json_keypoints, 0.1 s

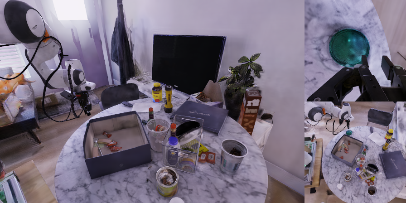R 491 457 78, 0 -1 -100, 1 100 -1, 29. Camera 140 -434 571, 67 59 -45, 65 -76 -4
{"arm": {"points": [490.5, 458.1, 198.4, 490.5, 432.6, 78.6, 491.1, 482.0, 78.2]}}

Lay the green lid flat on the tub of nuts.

{"arm": {"points": [488.7, 455.9, 197.3, 488.5, 430.5, 77.4, 489.0, 479.9, 77.1]}}
